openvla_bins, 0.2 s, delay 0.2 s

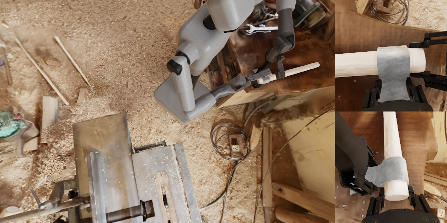R 616 -204 1099, 81 -11 57, 28 93 -22, 42. L 645 -259 1117, 6 44 89, -96 28 -7, 50. Camera 1079, 0 -22 -97

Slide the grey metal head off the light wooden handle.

126 128 128 128 128 128 0 129 128 128 128 128 128 56
